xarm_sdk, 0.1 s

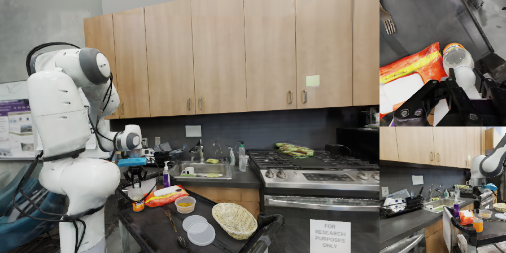R 340 219 140, 1 0 -100, -66 75 -1, 35. Camera -176 -538 495, 81 58 -4, 58 -81 -5
arm.set_servo_cartesian([340.2, 218.8, 140.4, -179.4, 0.5, -138.7])
arm.set_gripper_position(332)

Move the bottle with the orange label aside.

arm.set_servo_cartesian([339.5, 211.7, 182.8, -179.5, 0.3, -138.7])
arm.set_gripper_position(0)
